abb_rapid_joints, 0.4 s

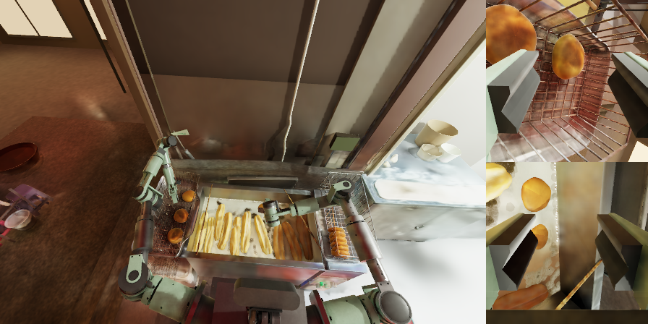R joints 6 85 0 -95 54 91 18, 506 -64 288, 64 0 -77, 77 -1 64, 41. L joints 6 58 -35 -27 -99 135 46, 461 471 367, -65 -28 -71, -65 -29 71, 47. Camera -71 62 1357, 66 3 -75, 8 -100 2
T_ROB_R: MoveAbsJ [5.5,85.2,-0.1,-95.3,54.2,90.9,18.4], vmax, fine, tool0;
T_ROB_R: g_MoveTo 41.4;
T_ROB_L: MoveAbsJ [6.1,58.2,-35.0,-26.6,-98.9,134.9,46.2], vmax, fine, tool0;
T_ROB_L: g_MoveTo 46.7;

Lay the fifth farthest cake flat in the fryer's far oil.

T_ROB_R: MoveAbsJ [5.6,85.1,0.2,-95.6,54.3,91.3,18.4], vmax, fine, tool0;
T_ROB_R: g_MoveTo 43.0;
T_ROB_L: g_MoveTo 48.0;
